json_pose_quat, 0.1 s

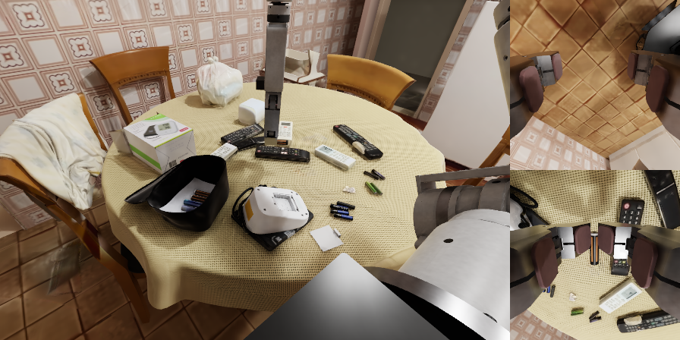R 469 -421 94, -5 6 -100, 70 -71 -7, 17. L 439 433 -68, -8 -3 -100, -67 -74 7, 102. Base. Head -38 39. Camera 44 -36 451, 62 -48 -63, -61 -79 0
{"right": {"position": [0.469, -0.421, 0.094], "rotation": [0.035, -0.925, -0.378, 0.012], "gripper": 0.017}, "left": {"position": [0.439, 0.433, -0.068], "rotation": [0.027, 0.932, -0.359, -0.031], "gripper": 0.102}, "base": [0.000, 0.000, 0.000], "head": [-0.657, 0.676]}

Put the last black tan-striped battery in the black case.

{"right": {"position": [0.467, -0.409, 0.097], "rotation": [0.039, -0.927, -0.372, 0.014]}, "left": {"rotation": [0.027, 0.933, -0.358, -0.030]}, "head": [-0.655, 0.676]}
